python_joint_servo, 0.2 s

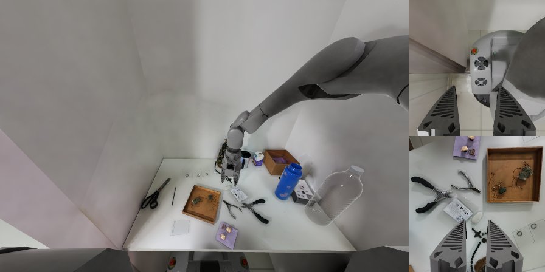R joints 45 -13 -153 -89 18 18 37, 351 -120 49, 1 0 -100, 33 94 0, 62. L joints 119 -1 0 -107 0 48 1, -53 224 -292, 18 0 -98, 0 -100 0, 119. Base. Camera -114 23 631, 87 0 -50, 0 -100 0
right.servo_j([0.788, -0.232, -2.666, -1.561, 0.308, 0.306, 0.652])
right.gripper.move(0.062)
left.servo_j([2.070, -0.011, 0.008, -1.862, 0.005, 0.833, 0.011])
left.gripper.move(0.119)
base.move(0.000, 0.000, 0.000)

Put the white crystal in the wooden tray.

right.servo_j([0.781, -0.205, -2.673, -1.516, 0.149, 0.448, 0.586])
right.gripper.move(0.064)
